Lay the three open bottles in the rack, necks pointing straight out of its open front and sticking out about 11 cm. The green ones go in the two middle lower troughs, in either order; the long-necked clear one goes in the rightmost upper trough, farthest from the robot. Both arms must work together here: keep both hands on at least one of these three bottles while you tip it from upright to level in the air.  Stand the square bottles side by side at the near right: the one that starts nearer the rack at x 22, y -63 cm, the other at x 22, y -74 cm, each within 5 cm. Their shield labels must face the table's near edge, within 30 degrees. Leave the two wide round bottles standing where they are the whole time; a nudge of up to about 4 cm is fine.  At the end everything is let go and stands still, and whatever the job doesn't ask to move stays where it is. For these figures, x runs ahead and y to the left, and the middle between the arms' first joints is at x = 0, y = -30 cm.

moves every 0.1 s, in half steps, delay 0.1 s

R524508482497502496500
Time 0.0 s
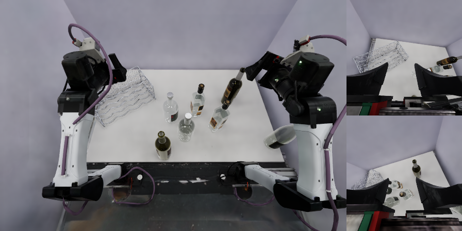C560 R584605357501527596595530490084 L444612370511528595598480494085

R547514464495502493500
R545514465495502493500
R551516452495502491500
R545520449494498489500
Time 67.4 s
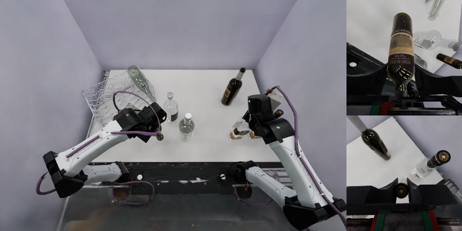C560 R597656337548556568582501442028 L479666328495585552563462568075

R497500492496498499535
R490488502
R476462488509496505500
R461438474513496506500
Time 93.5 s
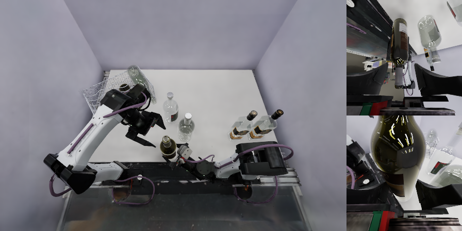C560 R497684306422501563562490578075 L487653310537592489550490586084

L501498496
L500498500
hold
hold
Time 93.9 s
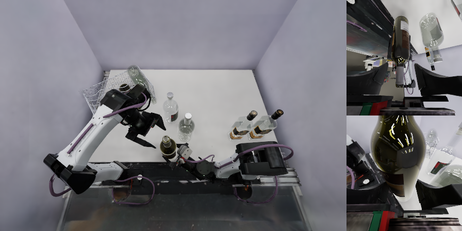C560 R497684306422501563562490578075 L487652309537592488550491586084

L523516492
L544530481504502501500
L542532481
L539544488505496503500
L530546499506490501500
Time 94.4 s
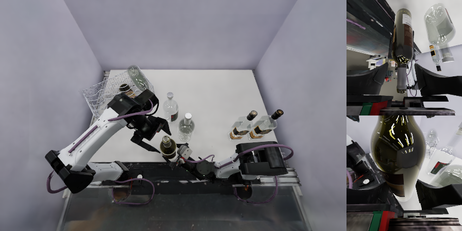C560 R497684306422501563562490578075 L493655304536592485555492583084

L530548497507490503500
L522536499506492501500
L513532506506492501500
L504534512506492501500
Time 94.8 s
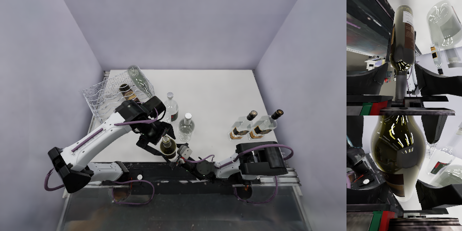C560 R497684306422501563562490578075 L497660302536592486553492585084

L499538508504494501500
L499536504504496501500
L499532504
L499524504
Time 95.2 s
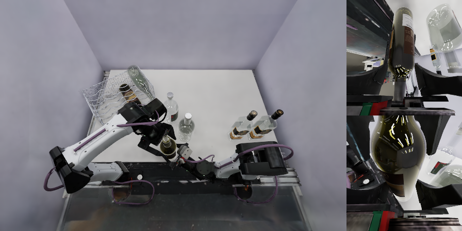C560 R497684306422501563562490578075 L498664302536592485552493585084

L497524505
L494526503504498501500
L492528501
L492524501
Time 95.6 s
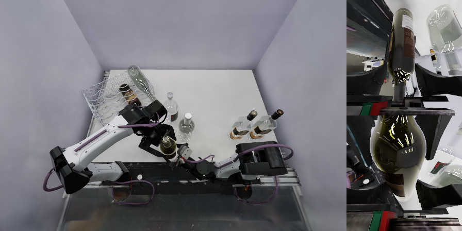C560 R497684306422501563562490578075 L498665302536592485552493585084

L492518503
L492514503
L492514503
L492514503
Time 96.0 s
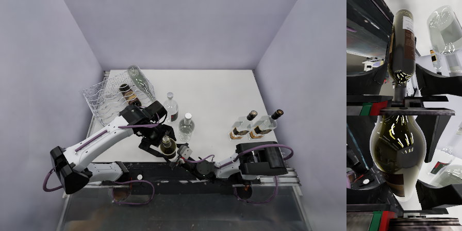C560 R497684306422501563562490578075 L498666302536592486552493585084

L492516503
L494512503
L497508505
L499504504
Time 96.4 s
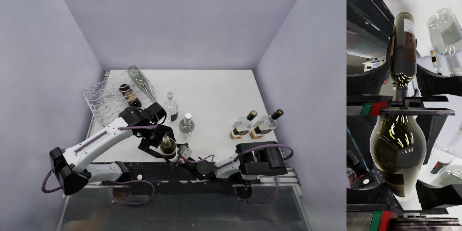C560 R497684306422501563562490578075 L497667302536593487551493585084

L499502504
hold
hold
hold
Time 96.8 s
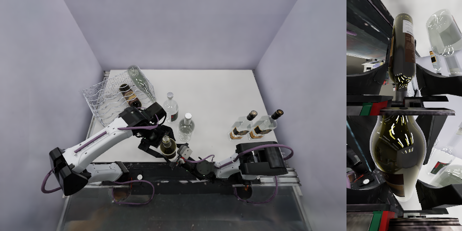C560 R497684306422501563562490578075 L497668302535593488551492585084

L500500500498500502460
L500500500498500500460
L500500498498500502460
L497500496496500503460
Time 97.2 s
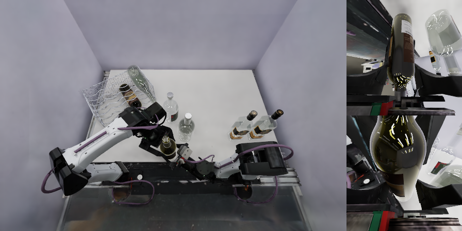C560 R496684306422501562562490578075 L497668303536593488551491586075

L499500494496500503460
R493484505506500499490 L492486499504500501490
R485468510512502500490 L484470500510500502490
R473434520526502500490 L471440507527500502490
R461402532540502500490 L459412510539500502490
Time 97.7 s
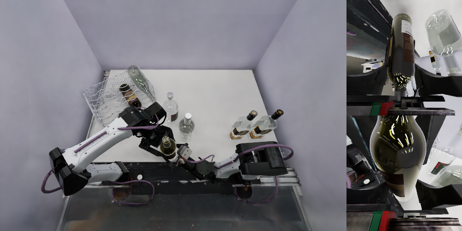C560 R495682306422499562562490578075 L496666303535593490551490585075

R456384541552502498490 L453396513550500498490
R460380545556502497490 L452396516555498500490
R467382548558502495490 L460400518554498498490
R473382547558502495490 L465402520556498497490
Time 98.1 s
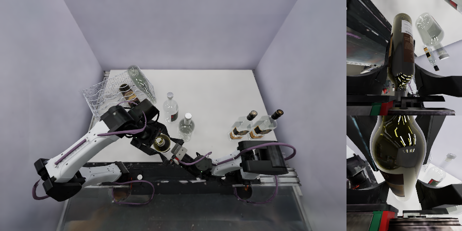C560 R489667312422484560562472574075 L490652304534593512551471581075

R477384548558502493490 L469406521556498495490
R479386546558502493490 L473410520556498495490
R483388545558502493490 L475416522556496495490
R486390543556500493490 L479418523554496494490
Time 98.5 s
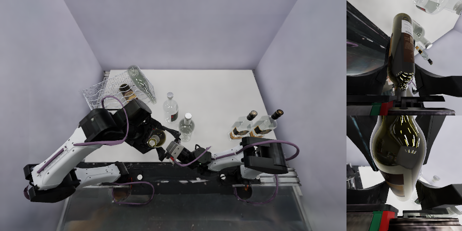C560 R485653318421470553561454564075 L486640307535587536550451572075

R490392542557500491490 L484422525556496493490
R492390542557502491490 L486422526556498493490
R494390541557502491490 L488424526555498491490
R496392541555502491490 L490426528555498491490
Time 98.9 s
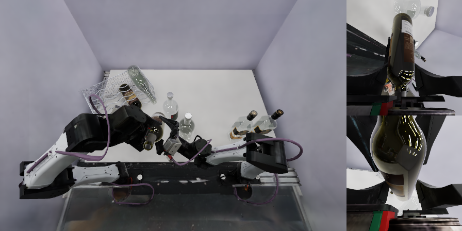C560 R483641323419460544559438552075 L484631310536574557547433557075

R500394538555500491490 L494428529555498491490
R504394538555500491490 L498428529555498491490
R506394536557500491490 L503430530555498491490
R509394535557502491490 L507432529557498491490
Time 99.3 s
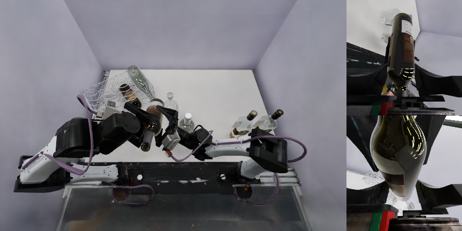C560 R483629329417453532556425535075 L483623313537557574544420540075

R511398533557502491490 L509436529557498491490
R513400530555502491490 L513436528555498491490
R516402528553502492490 L516438528553500492490
R518404524551502492490 L518440526551500492490
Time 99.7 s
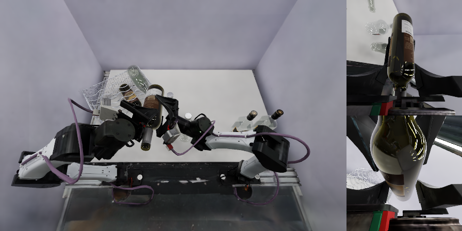C560 R483619334415450519552416517075 L484616317538536585540411520075

R517414520545502493490 L519446521547500493490
R516420514540502494490 L519450517542500494490
R515436508528502498490 L516458512530502495490
R515448504518502499490 L511464506520502497490
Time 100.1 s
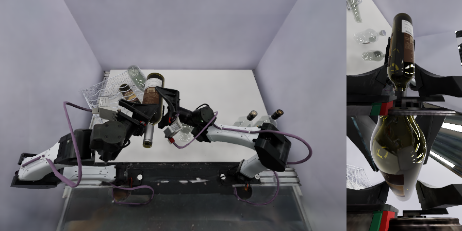C560 R484612337413451510550413503075 L484612320538520590537407505075

R512460502510502500490 L509472503512502498490
R510466500506502499490 L508478501510502496490
R508470501 L506480501508500497490
R506472501 L506482501508500497490
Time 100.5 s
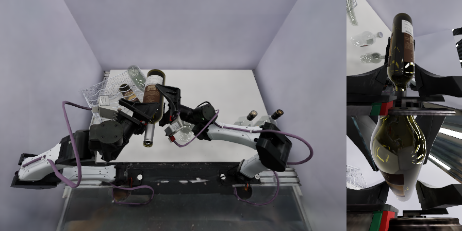C560 R485610337414450508550413498075 L485610320539516591538407500075

R504476501 L504484501506500497490
R504482501 L502490502
R502490500 L502496502
R502494500
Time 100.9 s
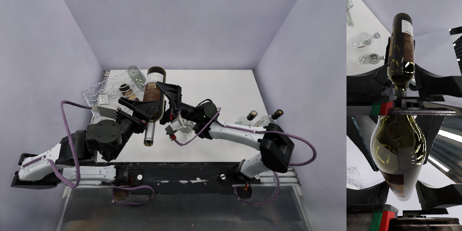C560 R485607337413451507549413496075 L486608321540513591536407497075

hold
hold
hold
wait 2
R491524505493498495514 L496484501500498490490
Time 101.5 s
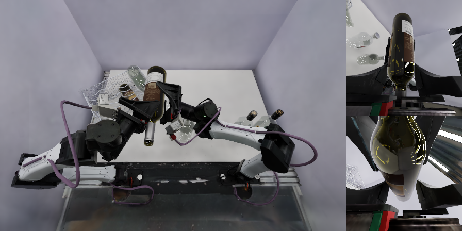C560 R485607337413451507549413496075 L486608321540513591536407497075

R484550513486496486510 L494466501503496481490
R480568515483496482510 L492454501504496475490
R474588516482496474500 L486436502505496467490
R492594513486498476500 L486434504503494465490
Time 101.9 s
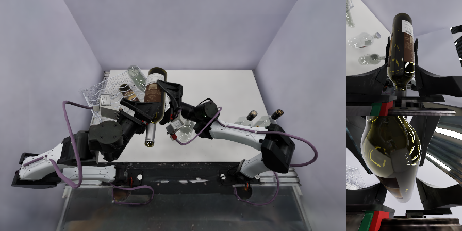C560 R485607337413451507549413500084 L486609320540513591539408496075

R508602513488498476500 L488436504503494465490
R534616511488498476500 L488440504501494467490
R552624510488498478500 L486440504501494467490
R536616509488498478500 L486440504501494467490
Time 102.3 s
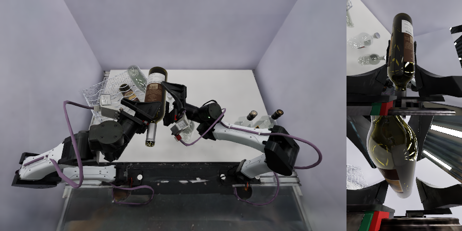C560 R491609337413451508549413500084 L487609320540513591538408496075

R536596513492500485500 L486440504501494467490
R541578518494502489500 L486440502501496467490
R548578525494504489500 L488444502502498471490
R549564541493510491500 L490452500502498475490
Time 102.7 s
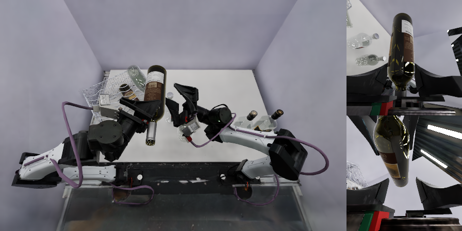C560 R501610337415448509552415498084 L487607321538511592534406497075

R543550552491514493500 L490462500501500482490
R534550564487516492500 L494478499500500490490
R531564582480518487500 L492512501499498504490
R531570596474522486500 L491542505496494515490
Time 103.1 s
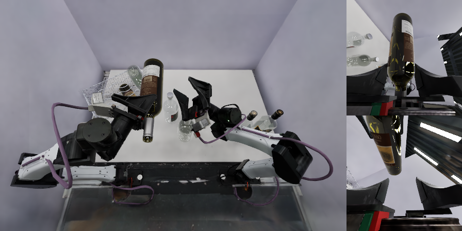C560 R512605341420441513558419490084 L485600321538505592524403496075

R530572605470522487500 L487564510495490523490
R529570609468524487500 L484590513495486533490
R530570617466524487500 L484614517493484544490
R529576623462526488500 L486630516492484552490
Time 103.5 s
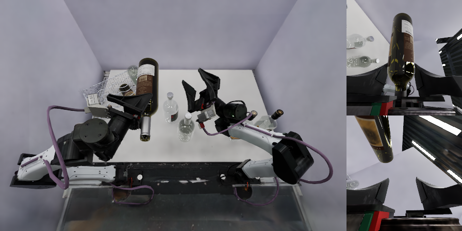C560 R521603350424439522560421486084 L481602322533506594523403498075

R530584629457526486500 L484636517491482556490
R509598612459518484500 L486610514493486548490
R510604618457518484500 L480614517493484548490
R496610602459514482500 L482590515494486539490
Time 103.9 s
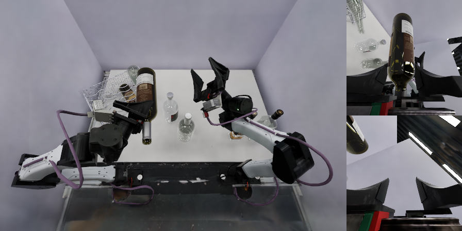C560 R529598358429437531561423482084 L480613323527513595536407502075

R503608611457516482500 L478598516495484543490
R509604612457518484500 L470610517494482550490
R503604601461516484500 L472600516495482545490
R506608606459516486500 L464616518494478554490
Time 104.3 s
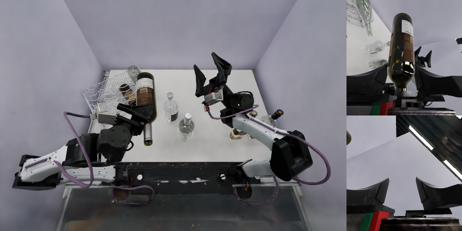C560 R533598364432437537561423482084 L478620324523517596544410506075

R496614594459512484500 L468590515497482545490
R498610593461512484500 L464590516497480545490
R493610584463510483500 L454600517497478549490
R490608577465508483500 L447616520497474557490
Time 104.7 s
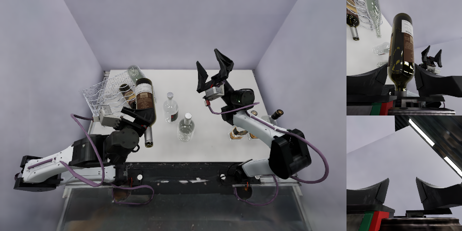C560 R535598369434438542561423482084 L477627325518521596551414510075

R485612571465506483500 L443618521497474559490
R484612569465506483500 L446614515495480559490
R484610569465506483500 L451598510494484556490
R484610569465506483500 L454590505494488552490
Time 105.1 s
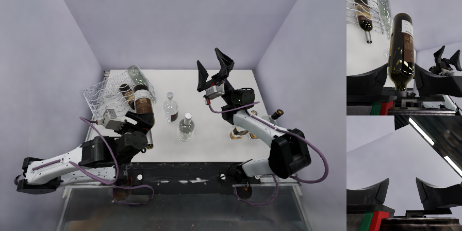C560 R536598370434438543561423482084 L474639327509526596561422515075

R485604563467506485500 L458576504495490547490
R487584547476504488500 L458574504495490545490
R492558524484502490500 L460572502495492545490
R497530509493502493500 L460572502495492543490
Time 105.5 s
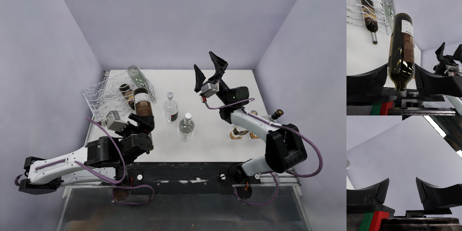C560 R534611378432449552556418493084 L473644327506529596567428518075

R500508498 L460572502495494543490
R501496494 L460570502495494543490
R501492492 L460568502495494543490
R501490492 L460564500495494543490
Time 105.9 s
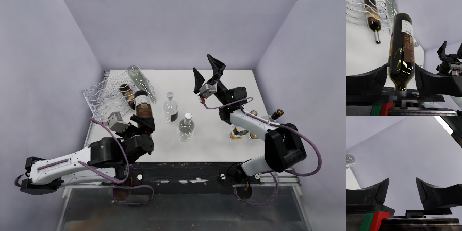C560 R533613379431452554554416494084 L473648327505531595570431519075

R501488492 L460558500495494543490
R501488492 L460554502496494541490
R501488492 L460552502498492539490
R501488494 L458548502498492539490
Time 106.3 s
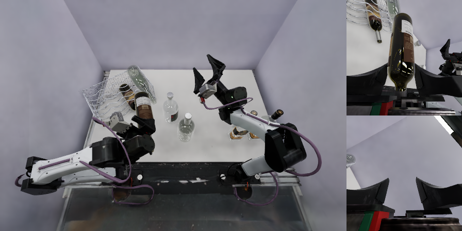C560 R534613379431452554554416494084 L473650326505533594571433520075

R501488494 L458546502500492538490
R501488494 L458546502500492538490
R501490494 L460540502499492535490
R501490494 L464526504502494528490
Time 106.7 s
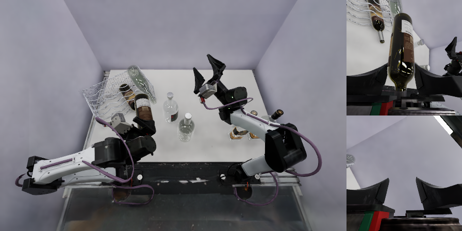C560 R534613378431451553554416494084 L472653326503535594575438521075

R499494496 L470508505503494518490
L478498503506496511490
L484494502505496507490
L490492502505498503490
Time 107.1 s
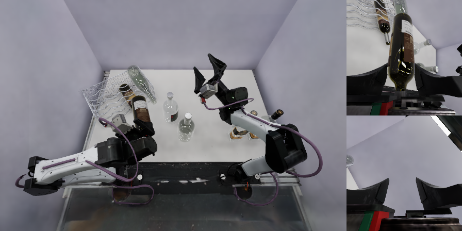C560 R534612378431450553555417492084 L468656326498535594580444523075

L496494501
L500496500
hold
L504498499
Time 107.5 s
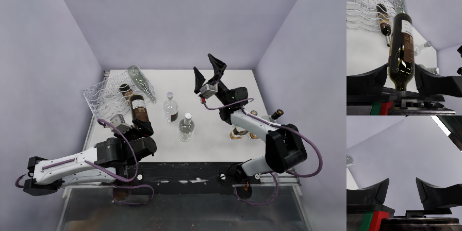C560 R534612378431450553555417492084 L467655327496534594580445523075

L504500499
L504500499
L504500499
L504500499
L504500499
L504500501
hold
L489526506499494508490
L473552510499488518490
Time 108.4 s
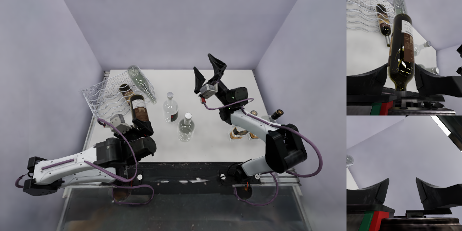C560 R534612378431450553555417492084 L467655327497533594580445522075

L459578512498484529490
L451588512497480533490
L451582512499482533490
L451576512499482531490
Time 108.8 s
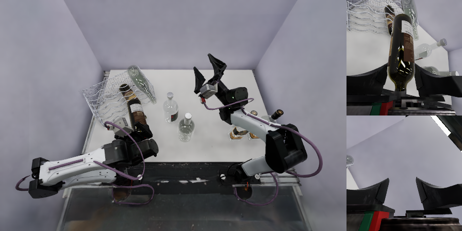C560 R534612378431450553555417492084 L462667328486535593586458528075

L447576510501480530490
L447572510501480532490
L447574508501482534490
L447574508501482532490
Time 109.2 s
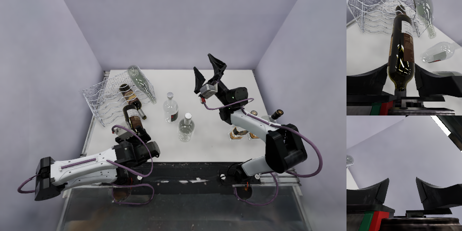C560 R534612378431450553555417492084 L455682329472534590589475537075

L447572508501482532490
L456562515503484530490
L465552522504486528490
L473542524506488523490
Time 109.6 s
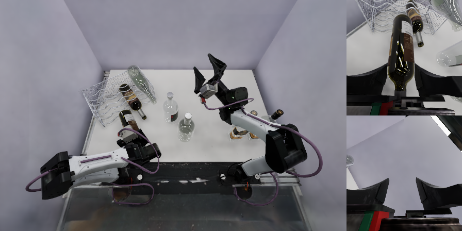C560 R534612378431450553555417492084 L449693330462533587589487544075

L482530525505490519490
L488520524505494517490
L489514522504494516490
L487510518502496514490
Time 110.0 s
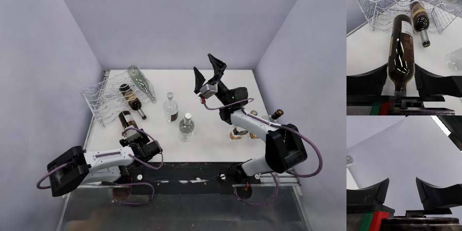C560 R534612378431450553555417492084 L449699333457530585588491547075

L486506512502496514490
L483508509502496512490
L485510506500498510490
L483514507498498510490
